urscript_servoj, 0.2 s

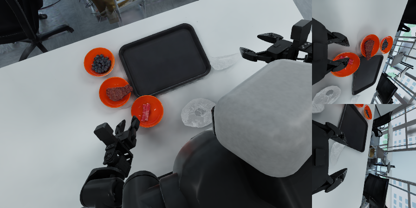R joints 19 -6 -27 -154 18 71 59, 372 -332 195, 78 21 -59, 26 -97 -1, 92. L joints 57 21 27 -151 63 50 12, 246 248 86, 64 -25 -72, 0 -94 33, 46. Camera 130 157 884, 17 -6 -98, -34 -94 -1
servoj([0.3403, -0.1114, -0.4697, -2.6852, 0.3187, 1.2471, 1.0296]) # right
rq_move(0) # right
servoj([0.9964, 0.3663, 0.4734, -2.6292, 1.0915, 0.8649, 0.2079]) # left
rq_move(127) # left

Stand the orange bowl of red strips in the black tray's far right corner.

servoj([0.9465, 0.3757, 0.3986, -2.5774, 1.0453, 0.8465, 0.2109]) # left
